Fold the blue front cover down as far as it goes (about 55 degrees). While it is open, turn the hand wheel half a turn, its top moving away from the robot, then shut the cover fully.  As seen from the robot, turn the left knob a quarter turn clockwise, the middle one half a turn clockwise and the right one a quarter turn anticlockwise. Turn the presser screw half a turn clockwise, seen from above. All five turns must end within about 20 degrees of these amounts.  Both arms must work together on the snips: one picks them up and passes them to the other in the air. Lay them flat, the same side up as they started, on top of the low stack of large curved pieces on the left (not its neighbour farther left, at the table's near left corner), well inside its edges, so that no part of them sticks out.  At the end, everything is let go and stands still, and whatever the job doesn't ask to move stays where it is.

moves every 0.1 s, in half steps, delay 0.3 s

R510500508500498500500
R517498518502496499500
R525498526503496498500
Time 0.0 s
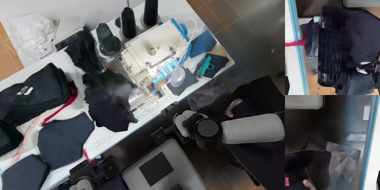C577 R532680261500600496445503584089e607592251 L456680214501600497554497416089e438591142

R528500527503496498500
R526498524e503468486
R526498524502498496500e501466487
R519492531506496498500
R514490531507494500500
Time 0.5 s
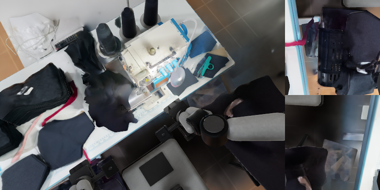C577 R536681264500600497441503581089e609589249 L456680214501600497554497416089e438591142

R524496527504496499500
R528496530504496499500
R529496529503496498500
R528496527503496498500
R526498524e499480488
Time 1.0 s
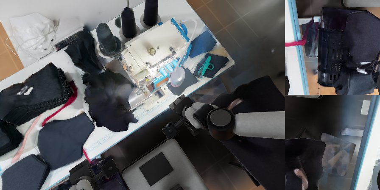C577 R541681269501600499437502578089e610584246 L456680214501600497554497416089e438591142

R524498525503496498500e498480489
R518492529506496498500
R510490529506494501500
R519494528504494499500
R529496531505496497500
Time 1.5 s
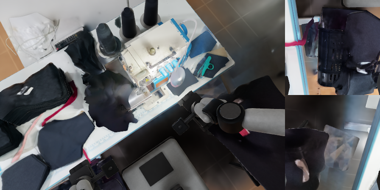C577 R549682273505600499435504576089e612581242 L456680214501600497554497416089e438591142

R526496531506496498500
R524496527
R522494526503498498500
R522494526503496498500
R522496526504494499500
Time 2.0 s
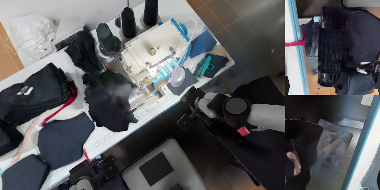C577 R553682277504600502430502572089e613579241 L456680214501600497554497416089e438591142

R528496530503496498500
R528496530503496498500
R525496529504496499500
R525498526503496498500
R526498528503496498500
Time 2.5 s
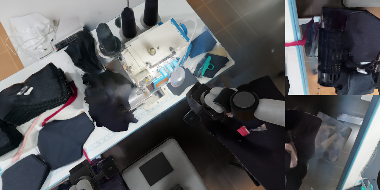C577 R558682282505600504427501568089e615578239 L456680214501600497554497416089e438591142

R521498524503496498500
R521500524503496498500
R519502528504496499500
R521502531504496499500
R520502530504496499500
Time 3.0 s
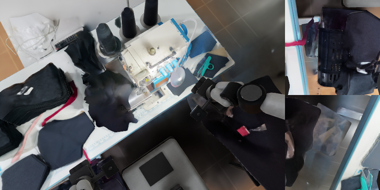C577 R563682287507600506424502565089e615577238 L456680214501600497554497416089e438591142

R521500531504494499500
R519500531504494499500
R521502531504496499500
R515502526504496499500
R509504528504496499500
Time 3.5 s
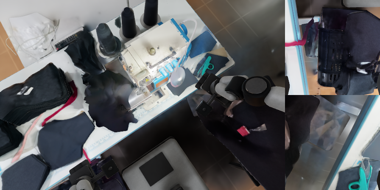C577 R568683293508599508420501560089e615578239 L456680214501600497554497416089e438591142

R504506531503494501500
R505506535504494499500
R501508533503494501500
R500508532503494501500
R501508533504494499500
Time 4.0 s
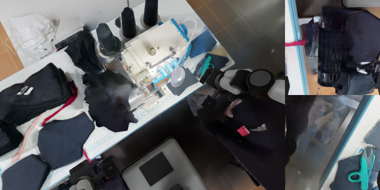C577 R573684299509599510418501557089e615579240 L456680214501600497554497416089e438591142

R501510530503492501500
R499508527503494501500
R498508528503496501500
R490510528503494501500
R488512532503494501500
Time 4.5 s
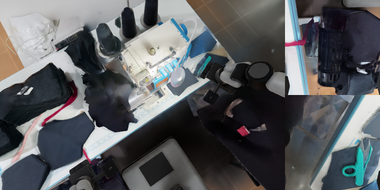C577 R575686306510599512415502553089e613582243 L456680214501600497554497416089e438591142

R487512531503494501500
R488510528
R488510525503496501500
R490510524
R489508522501496502500
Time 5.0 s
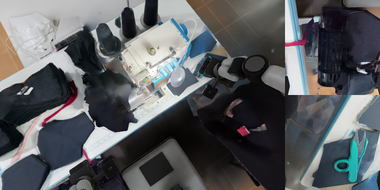C577 R575688313510598514413502550089e610585247 L456680214501600497554497416089e438591142

R490506521501496502500
R491506518504496502500
R490506517
R490506514
R491504516501498502500
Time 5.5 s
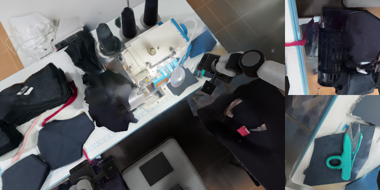C577 R574690317510598516412502547089e608588250 L456680214501600497554497416089e438591142

R491504516
R493504515503498501500
R492504513
R491504511501498502500
R490502514
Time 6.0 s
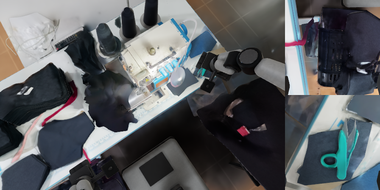C577 R573692320510598516411502546089e607590251 L456680214501600497554497416089e438591142

R490502514501498502500
R492504513
R492504513503498501500
R492504513
R490504514501498502500
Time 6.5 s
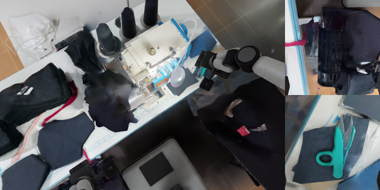C577 R573692322510598517410502544089e605591252 L456680214501600497554497416089e438591142

R492502513
R493502507
R493500505
R493500505
R493500505
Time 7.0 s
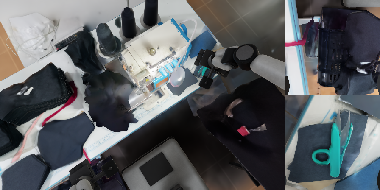C577 R573693324511598517410502543089e604593253 L456680214501600497554497416089e438591142

R493500505
R495500503
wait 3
R499510498501500502494
R498522497500498500494
R498530494500500500488
R497522495500500500488
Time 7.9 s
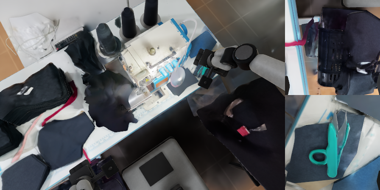C577 R572693325510598518410501543088e604593254 L456680214501600497554497416089e438591142

R498518497500500500488
R499518498500500500488
R501520497500500500488
R499518498500500500488
R497516499500500500488
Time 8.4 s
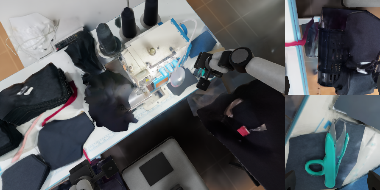C577 R571698324509598518409501542067e603596254 L456680214501600497554497416089e438591142

R497514499500500500488
R497512499500500500491
R500510500
R501510502
R501510502
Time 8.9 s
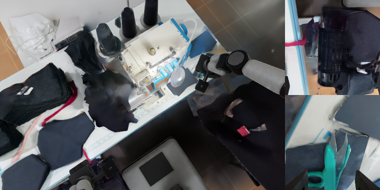C577 R571703323509598518409501542044e602598255 L456680214501600497554497416089e438591142

R498510501
R498510501
R498510501
R498508501
R498508501
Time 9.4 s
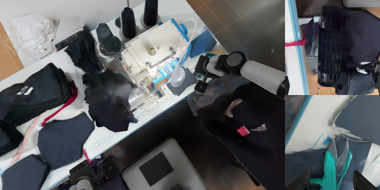C577 R571705324509598518409501542042e601600256 L456680214501600497554497416089e438591142

R499508503
R501510502
R500510500
R500508500
R498504501500500500494
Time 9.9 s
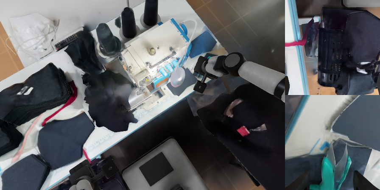C577 R570707324509598518409501542042e600601256 L456680214501600497554497416089e438591142

R499500503502500499494
R500500500502500499488
R500500500500502500488
R498498501500500500488
R499500498500500500488
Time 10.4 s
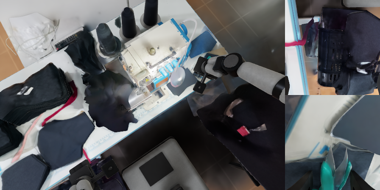C577 R571708324510598518409501542034e600602256 L456680214501600497554497416089e438591142

R499500498500500500488
R499500498500500500490
R500498500500500500492
R500498500500500500492
R501498502500500500495
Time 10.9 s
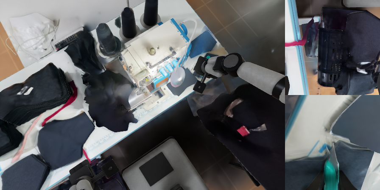C577 R571708324510598519409501542014e600602256 L456680214501600497554497416089e438591142

R500500500500500500504
hold
hold
hold
hold
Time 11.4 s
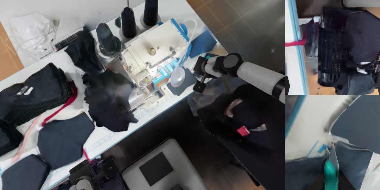C577 R570708324510598519409501542013e600602256 L456680214501600497554497416089e438591142

R502488499 L501496502501510502500
R503476498 L502494503502520506500
R504472499 L503492505501520504500
R512468499 L503492505501516504500
R512472492501498497500 L503492505501516504500e509470506
R511470488 L506494501499518503500e510466508
R512468492502496499500 L498488511503518505500
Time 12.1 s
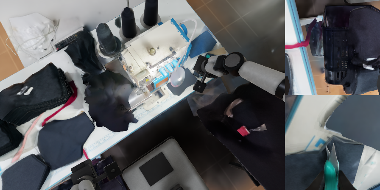C577 R569705324508598519409499542013e601600256 L456679215497600498546499411089e439590142

R513466494 L495484518507516507500
R514470488502494499500 L500492507502514503500
R509474482502492499500 L504496502499514503500
R510478479502490499500 L502494503501512504500e509478506
R510476483503490501500 L503496501499512503500e509476506
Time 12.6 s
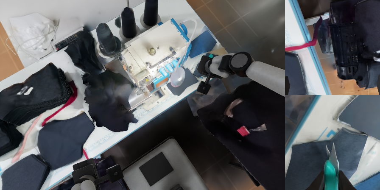C577 R571698321508598520408500538013e605594253 L457678216494600500533502406089e441584143

R509474484504490502500 L500492510502514503500
R510474483504490499500 L497490514505514504500
R508476483504492499500 L501494504502512503500
R505476482504490499500 L503496501499512503500
R502476482506488501500 L501494504501514504500
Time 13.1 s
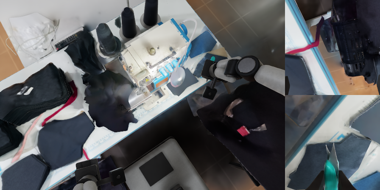C577 R572694315506598521405500531013e609589249 L458676217491600501523503403089e442581143

R502478482506486501500 L501494502501514504500e511478505
R504478481503486501500 L503496501499514503500e511476505
R503478479503486501500 L500490510502514503500
R500480483506488501500 L499488513505514504500
R496482481506486501500 L500494507503516505500
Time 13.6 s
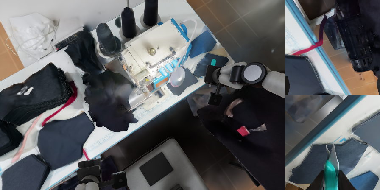C577 R573689310504597524402499521013e612584245 L458676216489599501513503401089e443579143

R494482480504486499500 L502496503501516504500
R489480481504484499500 L502494506501516504500
R488482479504484502500 L501492504501518504500
R491484480504486502500 L501494502501516504500e511480502
R492486481504486499500 L500494500501516504500e512478504
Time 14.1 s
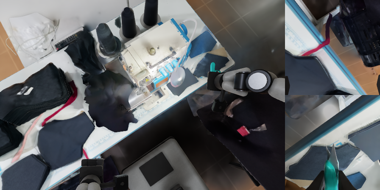C577 R571685304501596527400499509013e614580241 L458674218486599505500505400089e444576143

R486484483504484499500 L498490508503518505500
R482484481504482502500 L503488512503518505500
R484486480504482502500 L501492509503518505500
R488488482504486499500 L502496503501516504500
R484488484504486499500 L501494504501516504500
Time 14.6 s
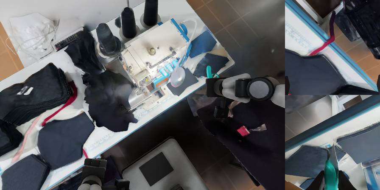C577 R568682299497595530400498495013e616577237 L459673219483598508486506401089e446573143

R482488484506484501500 L499494506501516504500
R480488482504484502500 L501494504501518504500
R482488481503484501500 L501494504501516504500
R483488485503484501500 L502494503502516503500e509484503
R482490484504484499500 L501494504503516505500e511482505
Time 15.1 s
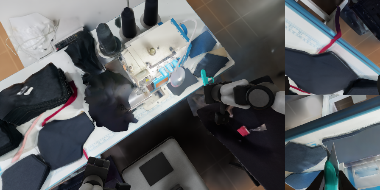C577 R563680294492594532402498482013e617576235 L459671220481598511472506404089e447571142

R482490484504484499500 L500492507502518506500
R478490481504482499500 L502490511503520505500
R480488485506482501500 L503492508502518503500
R483492485503486501500 L501494504502514503500
R485492486503486501500 L501496504501514504500
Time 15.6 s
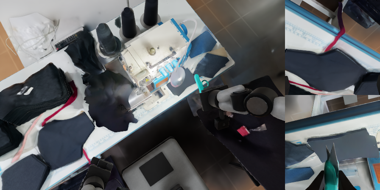C577 R558678289488594533405499468013e617575234 L460670221479597515459505409089e449569142

R480490485504484499500 L501494504501518504500
R475490481504482499500 L502492506502520506500
R476490483504480499500 L503492505502520506500
R485494489503486501500 L504496502502514503500
R482494488502486499500 L505496504501514502500
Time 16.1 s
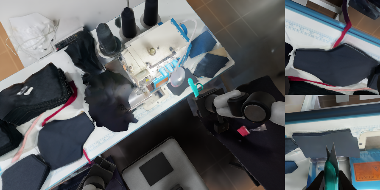C577 R553676285484592534410501456013e618574233 L460668222478596519446505416089e450567142

R478492486505482497500 L505496504501518504500
R470490481506478498500 L503494505502522506500
R470492481504480499500 L505492507502520506500
R473494482503480498500 L503494505501520504500e509486506
R470492481505478497500 L505492507502522506500
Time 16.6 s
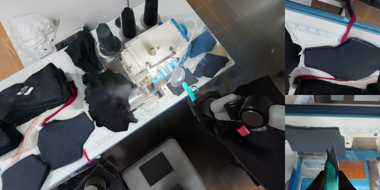C577 R549675282481592535417504444013e617574233 L461667223477595524435503424089e451566142

R468492481506476498500 L505492507502524506500
R473494485504480499500 L506492508502520506500
R474494484503480498500 L506494505501520504500
R472494483505478497500 L506494505502522506500
R469492483505476497500 L506494505502524506500
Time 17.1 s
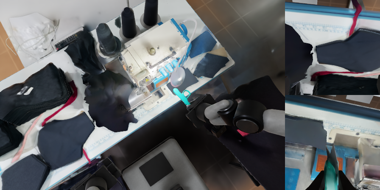C577 R543673278477590536428508431013e616574234 L462665225478593529422501437089e452564142

R475494485503480498500 L505496504501518504500
R475494488505480497500 L505494504499518506500
R471494486507478495500 L505494504500522507500
R466494482507476495500 L509494506502526506500
R474496486503482498500e482492510 L507496503501518504500
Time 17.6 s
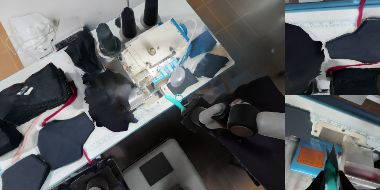C577 R537672275474590535441513421013e615575236 L463663226479592534413498451089e453563143

R477496487503482498500e481490508 L507496503499518506500
R472490495508480497500 L508494504500522507500
R465486495509476496500 L509494506500524507500
R477494491505482497500 L507496503501518504500
R475492488505480497500 L507498503501518504500e497502499
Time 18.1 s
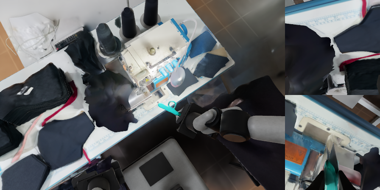C577 R532672271471590533455518412013e611575239 L465662228480590538406493467089e454562143

R472492488507478495500 L508496502500522507500
R467492484507476495500 L512494504500524507500
R473492489506482498500 L512496504499518503500
R474492491506482498500e478488507 L511496505501518504500
R472492488505478497500e472486509 L512494507502522506500
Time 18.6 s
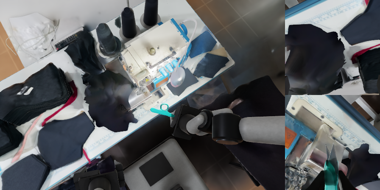C577 R526671269469589533471524407013e608575242 L466661229482589543402487484089e454561144

R468492488507474495500 L513494505500524507500
R477494494507482495500 L513496501499520506500
R478496493507484495500 L513496501499520506500
R477494491507480495500 L513496501499522506500
R472494488507476495500 L514496503500524507500
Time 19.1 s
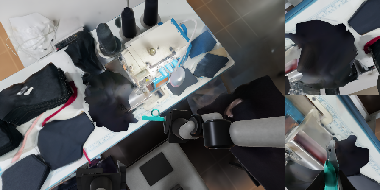C577 R519669265466589531488529405013e603573245 L468659231485587547401483500089e455560145

R477494491505482497500 L511498502501518504500
R477496491505482497500e472484505 L513498501499518506500
R477494491507480495500e468482503 L513498501499522506500
R469490490508476494500 L514496503500524507500
R477494491507482495500 L510498500499518506500
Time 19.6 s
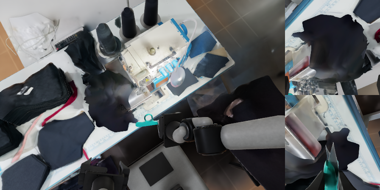C577 R514668262464589529504533406013e598573247 L471658232488586550404478516089e456559146

R480496492507482495500 L511498502499518506500
R477494491507480495500 L513496501499522506500e497502502
R472494490507478495500e460476498 L511496502500524507500e497502499
R478496493505482497500e462472494 L511496502501518504500
R478492493505484497500 L508498502499516503500
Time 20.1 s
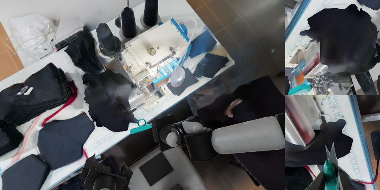C577 R509667260462588528521537410013e592571249 L473657234493585552409472532089e456558147

R477492491505484497500 L511498502501516504500
R478494493507482495500 L509498503501516504500
R482496495507484495500e466476489 L509498503501516504500
R485496496505486497500e465470485 L511496505501514504500
R489496498503492498500 L508496504501510502500
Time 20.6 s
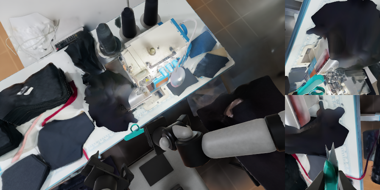C577 R503666257461589525535540415013e585567249 L475656234496584554417468545089e456558147

R488496496502492499500 L509496503501512502500
R489498498502492499500 L508496504501516504500
R488496496503490498500e470476484 L508496504501516504500
R488496496503492498500e468472481 L508496504501514504500
R486494497503492498500 L506496505502514503500
